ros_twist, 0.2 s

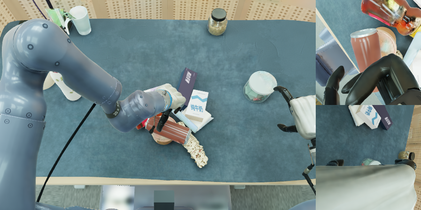R 347 -317 217, 47 47 -75, 75 24 62, 100, tips -17 69 140, -21 155 141, -35 75 101, -46 77 80, -64 76 77. L 329 5 134, -40 4 -91, 79 -48 -37, 88, tips 5 71 142, 15 150 146, 28 73 101, 37 82 77, 52 86 66. Camera 16 -3 872, 44 5 -90, 6 -100 -2

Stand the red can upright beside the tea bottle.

right_twist: {linear: {x: 0.000, y: 0.000, z: 0.000}, angular: {x: 0.00, y: 0.00, z: 0.00}}
right_gripper: {position: 0.100}
right_thumb: {thumb_x: 0.000, thumb_y: 0.000, thumb_z: 0.000}
right_index: {index_x: 0.000, index_y: 0.000, index_z: 0.000}
right_middle: {middle_x: 0.000, middle_y: 0.000, middle_z: 0.000}
right_ring: {ring_x: 0.000, ring_y: 0.000, ring_z: 0.000}
right_little: {little_x: 0.000, little_y: 0.000, little_z: 0.000}
left_twist: {linear: {x: -0.016, y: 0.001, z: -0.055}, angular: {x: -0.01, y: -0.01, z: 0.00}}
left_gripper: {position: 0.086}
left_thumb: {thumb_x: 0.000, thumb_y: 0.000, thumb_z: 0.000}
left_index: {index_x: 0.000, index_y: 0.000, index_z: 0.000}
left_middle: {middle_x: 0.000, middle_y: 0.000, middle_z: 0.000}
left_ring: {ring_x: 0.000, ring_y: 0.000, ring_z: 0.000}
left_little: {little_x: 0.000, little_y: 0.000, little_z: 0.000}
